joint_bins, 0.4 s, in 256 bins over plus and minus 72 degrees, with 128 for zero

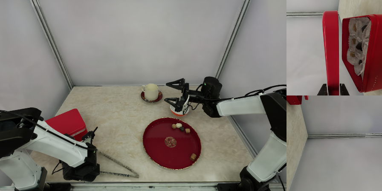R joints 21 96 48 48 -55 -90, 350 -118 251, 25 97 0, 0 1 100, 90. L joints -75 98 33 -86 -70 -63, 180 342 134, 83 53 -17, -13 -11 -99, 15. Camera -166 0 666, 77 0 -64, 0 -100 -1

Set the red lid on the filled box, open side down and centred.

128 128 128 128 128 128 255 139 113 124 146 122 158 0
